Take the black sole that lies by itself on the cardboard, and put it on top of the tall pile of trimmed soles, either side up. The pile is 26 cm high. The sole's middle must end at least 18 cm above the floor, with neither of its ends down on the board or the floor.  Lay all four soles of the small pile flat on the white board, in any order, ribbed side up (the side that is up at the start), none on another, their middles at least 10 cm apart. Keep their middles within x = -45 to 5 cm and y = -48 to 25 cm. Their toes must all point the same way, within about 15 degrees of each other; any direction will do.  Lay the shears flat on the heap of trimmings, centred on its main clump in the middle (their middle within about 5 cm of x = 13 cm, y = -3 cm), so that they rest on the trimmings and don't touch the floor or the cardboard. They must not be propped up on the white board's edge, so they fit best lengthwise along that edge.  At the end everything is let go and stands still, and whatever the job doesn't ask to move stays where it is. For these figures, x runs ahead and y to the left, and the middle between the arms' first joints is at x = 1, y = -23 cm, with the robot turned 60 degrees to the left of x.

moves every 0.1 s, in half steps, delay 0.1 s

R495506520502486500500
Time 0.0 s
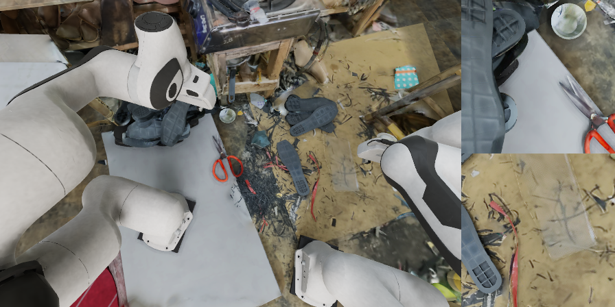C571 R614640286501600499595499470079e578554178 L466637336500600501595501469078e431552226

R491514538504472498500
R489520552504466498500
R491520550504466498500
R491516550506466500500
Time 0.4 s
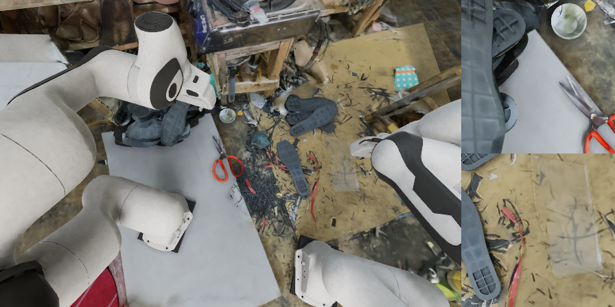C571 R612643295502600502600498493079e582551185 L466637336500600501595501469078e431552226

R489516550506466500500
R491518550504466500500
R491518550504466498500
R491518550504466498500
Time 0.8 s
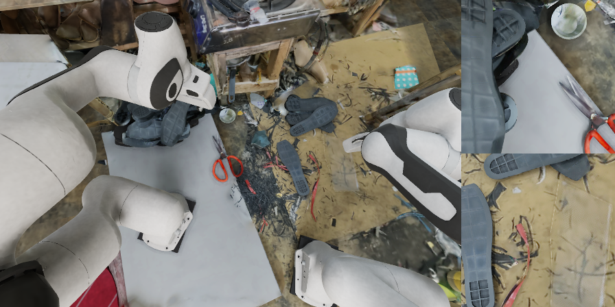C571 R609647305501600506598497520079e586548195 L466637336500600501595501469078e431552226

R489518550506466498500
R491516550504466500500
R491518550504466500500
R489518550504466500500
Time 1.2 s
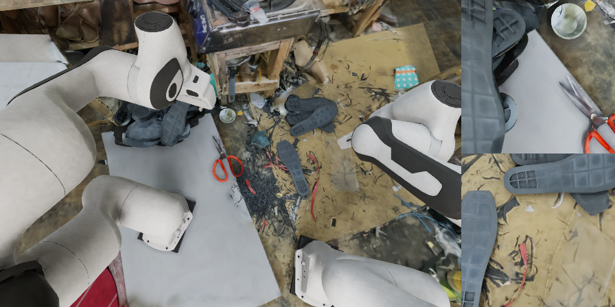C571 R607651315500600510589495545079e589547205 L466637336500600501595501469078e431552226

R489518550506466500500
R489518550506466500500
R491516550506466500500
R493510530502482500500
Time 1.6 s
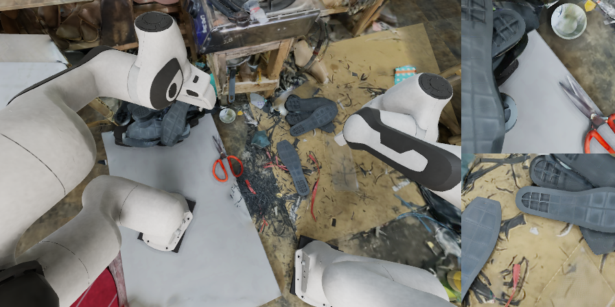C571 R604654325498599514575492566079e590547215 L466637336500600501595501469078e431552226

R495508526502484500500
R493508526502478498500
R493514532504480500500
R495510522502490500500
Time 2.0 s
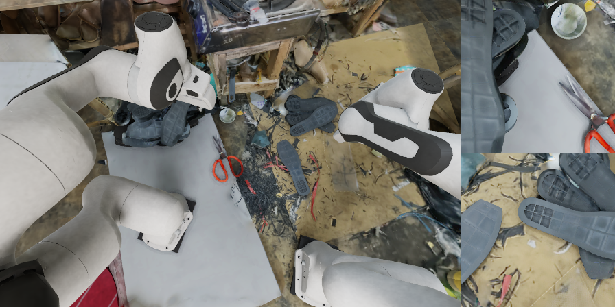C571 R603656330497599515566491574079e591548220 L466637336500600501595501469078e431552226

R500504516502492500500
R498502514500488500500
R496508516500488500500
R496508516502490500500
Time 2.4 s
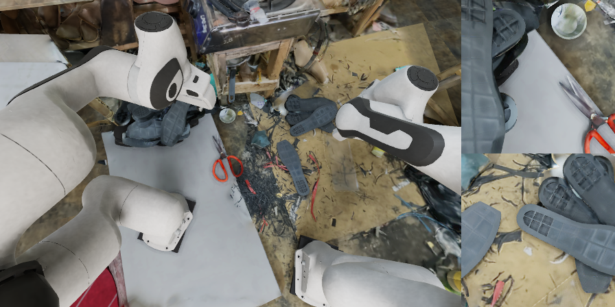C571 R602657333496599516560490579079e591548224 L466637336500600501595501469078e431552226

R496504516502492500500
R498504514502492502500
R500504512500492500500
R500504508
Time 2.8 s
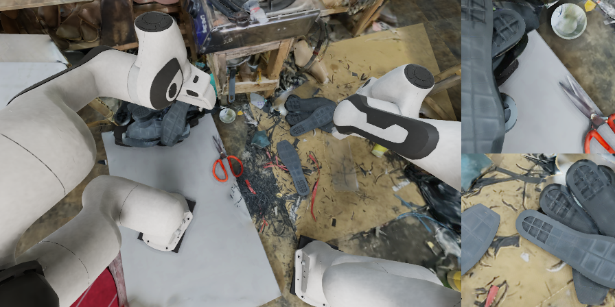C571 R601658336495599516555489583079e590549227 L466637336500600501595501469078e431552226

R500502504
hold
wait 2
R500522508502486498500
R498544516502474496500
